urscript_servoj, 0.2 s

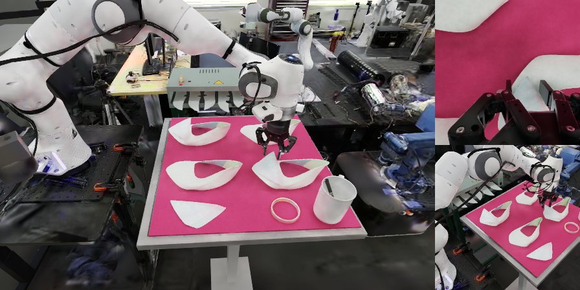R joints 12 57 -22 -72 22 124 105, 749 -38 65, 0 1 -100, 87 -48 0, 47. Camera 531 -680 632, 2 78 -63, 100 -4 0
servoj([0.2128, 0.9931, -0.3873, -1.2512, 0.3778, 2.1623, 1.8304])
rq_move(119)

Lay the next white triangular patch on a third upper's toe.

servoj([0.2150, 0.9869, -0.3887, -1.2554, 0.3754, 2.1608, 1.8304])
